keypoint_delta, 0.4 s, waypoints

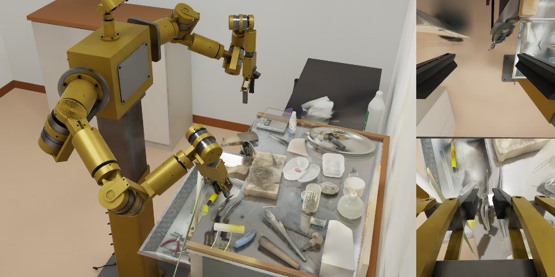R 49 1120 1308, 22 90 37, 86 0 -51, 23. L 188 1151 2012, 2 100 -1, -35 -1 -94, 91. Camera 1190, 0 56 83, 100 0 0

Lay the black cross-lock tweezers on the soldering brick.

R513545517497498502490501508 L500500500
